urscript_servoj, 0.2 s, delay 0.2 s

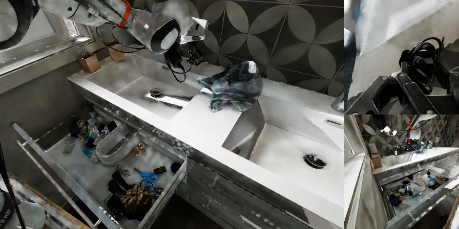R joints -20 38 4 -87 10 162 15, 811 -240 86, 59 -8 -80, 54 78 31, 41. Camera 119 -495 446, 61 36 -70, 45 -89 -6
servoj([-0.3561, 0.6718, 0.0712, -1.5246, 0.1698, 2.8319, 0.2622])
rq_move(130)

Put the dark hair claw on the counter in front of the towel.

servoj([-0.5188, 0.3742, 0.2024, -1.9889, 0.2982, 2.9853, 0.0889])
rq_move(251)
